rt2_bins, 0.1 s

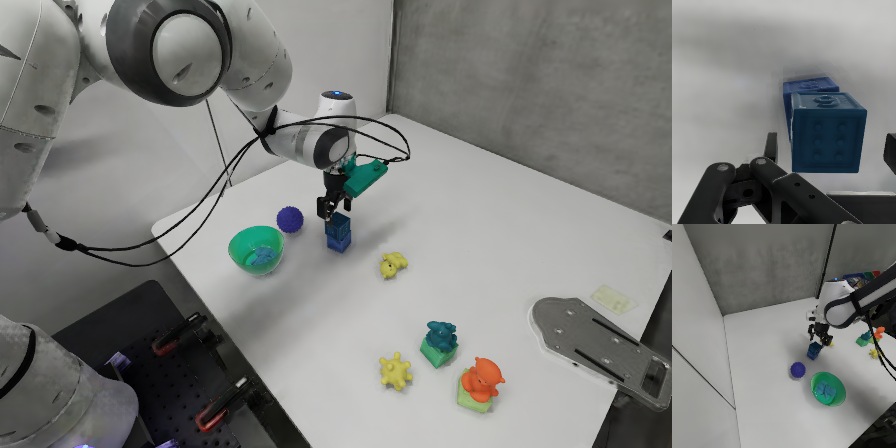R 653 111 119, -1 0 -100, -99 -11 1, 79. Camera 169 -393 737, 50 54 -68, 72 -70 -2

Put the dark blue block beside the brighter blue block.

0 128 128 128 128 128 128 24
